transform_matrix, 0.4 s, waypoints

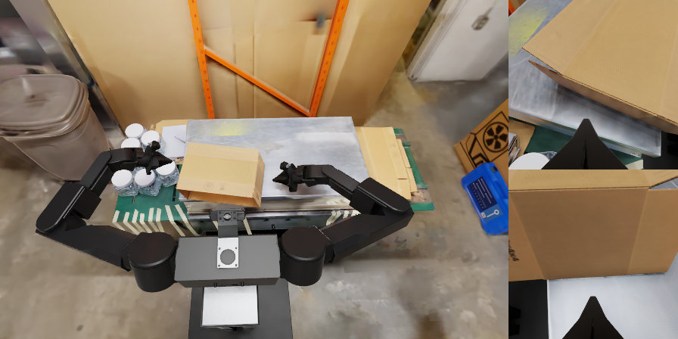R 380 -177 224, 18 82 -54, 98 -21 1, 0. L 443 258 294, 26 -79 -56, -95 -30 -2, 0. Camera -185 -48 1254, 52 -3 -86, -4 -100 2
right matrix: 0.104 0.977 0.184 0.380 0.535 -0.211 0.818 -0.177 0.839 0.014 -0.545 0.224; gripper: 0.000
left matrix: 0.151 -0.955 0.257 0.443 -0.536 -0.297 -0.790 0.258 0.831 -0.018 -0.557 0.294; gripper: 0.000

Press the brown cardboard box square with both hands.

right matrix: 0.114 0.976 0.183 0.381 0.539 -0.216 0.814 -0.178 0.835 0.006 -0.551 0.218
left matrix: 0.160 -0.955 0.250 0.442 -0.540 -0.296 -0.788 0.256 0.827 -0.009 -0.563 0.288
